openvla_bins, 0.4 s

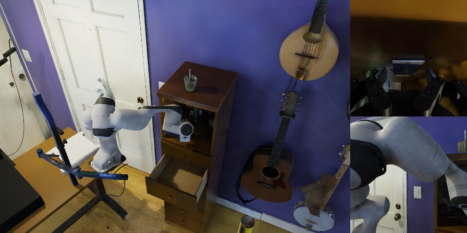R 57 68 1807, -2 -2 100, -100 1 -2, 68. Camera 858, -1 -77 -64

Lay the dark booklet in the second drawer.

128 129 133 130 136 136 204
